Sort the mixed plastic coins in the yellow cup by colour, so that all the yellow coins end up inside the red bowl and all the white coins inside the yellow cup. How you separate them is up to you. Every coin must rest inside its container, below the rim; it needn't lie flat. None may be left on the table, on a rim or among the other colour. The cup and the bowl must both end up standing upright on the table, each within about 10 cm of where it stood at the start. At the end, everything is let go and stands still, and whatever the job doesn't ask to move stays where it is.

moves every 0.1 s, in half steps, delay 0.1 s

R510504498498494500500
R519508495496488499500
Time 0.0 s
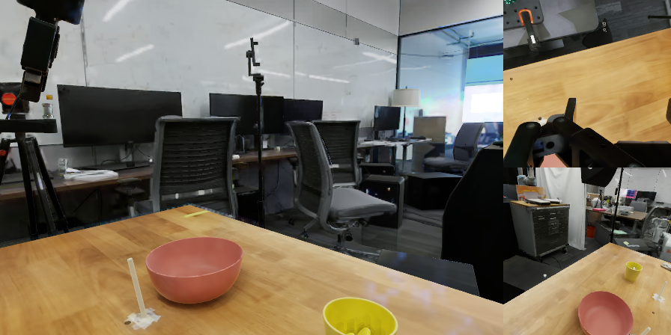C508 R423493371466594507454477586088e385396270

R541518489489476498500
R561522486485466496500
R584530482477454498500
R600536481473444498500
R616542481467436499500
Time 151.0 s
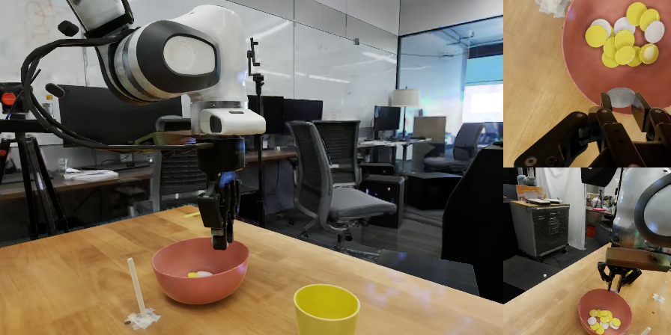C508 R490550378500600499527501596028e422410317

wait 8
R504500501
R505500503
R511498494502492498490
R520496485502484500490
R535494466502468500490
R549490451502454500490
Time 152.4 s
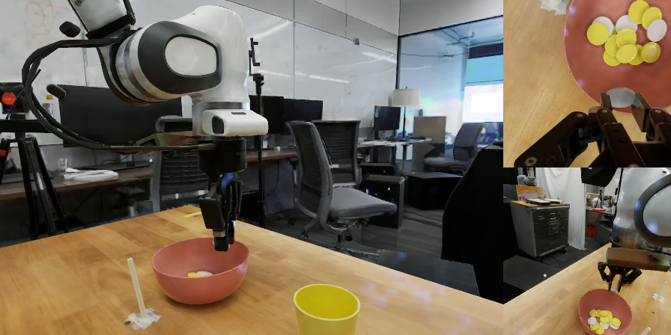C508 R492551376500600499522501598028e424410316

R564486433500436498490
R574482421500424498490
R579478412500416498490
R580476410500412500490
R574476411500414500490
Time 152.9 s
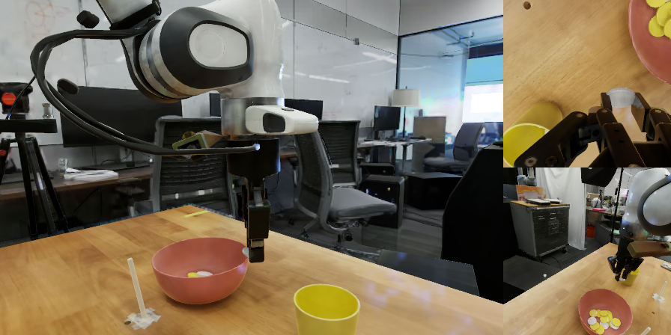C508 R507550363502600500480501598028e429410311

R567478416500414502490
R563488418498436502490
R564496420498454502490
R554504432498472502490
R546512446498482502490
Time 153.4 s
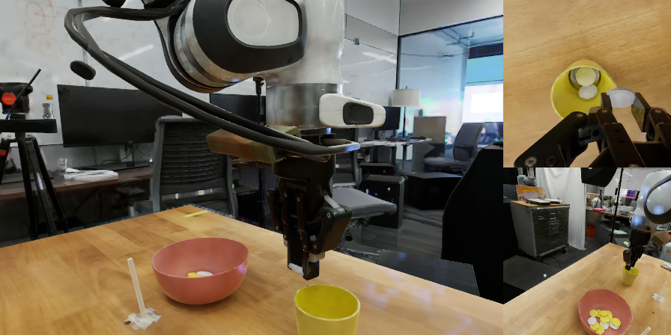C508 R522548346502600501447500585028e435411306

R526512471498488502490
R511508490498490502490
R500504502498492502490
R497500505498494502490
R498498502498494502490
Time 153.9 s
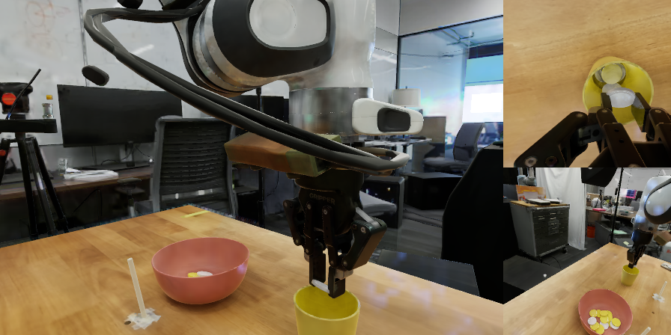C508 R524550343502600500445501584028e437412305

R498496500498494502490
hold
hold
hold
hold
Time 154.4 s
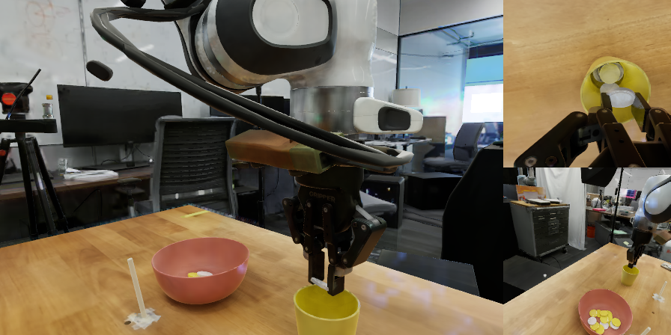C508 R524550344501600500443500582028e438413305

hold
R502516498
R504530499
R504552497
R506568499
R509566503
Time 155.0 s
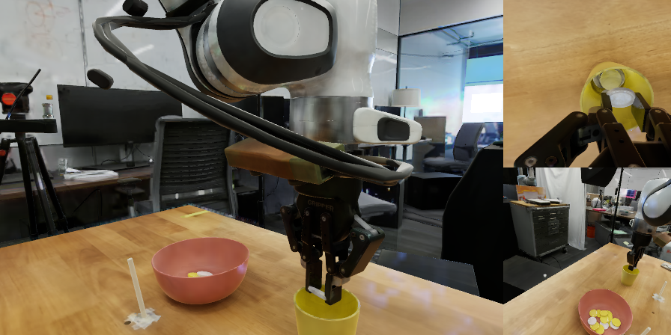C508 R523554343499600498443501582028e439414307

R509558505503502495490
R512536508505502495490
R512518510507502495490
R512506510507502495514
R512500508507504495505
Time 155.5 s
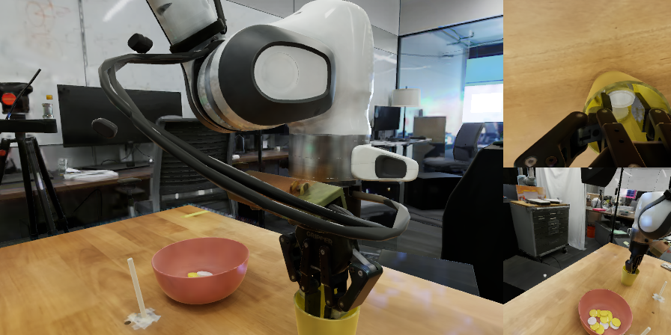C508 R523561342499600497442502581028e442418309

R510500509507504495505
R508502509507504495500
R505502505506502497500
hold
R498504498
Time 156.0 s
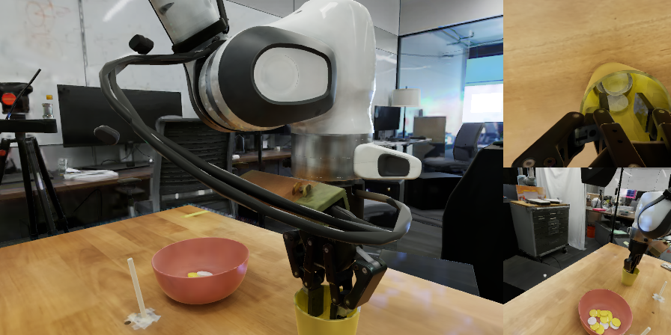C508 R525561343501600500443501582033e443418309

R496502499
R496502499
R496500501
hold
R489474496
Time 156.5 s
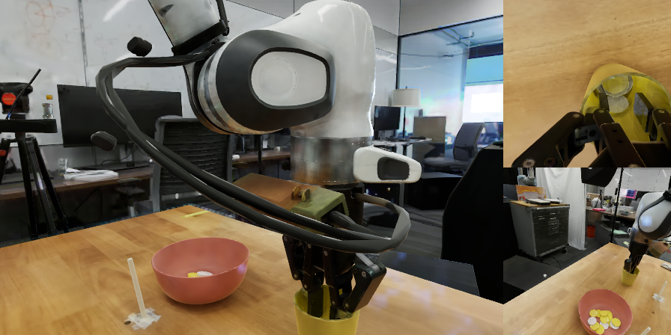C508 R524561343501600500443500582033e441416308

R482452491
R477408496
R474370502496496503500
R439394533486476514500
R407434560473456523500
R381484587464440530500
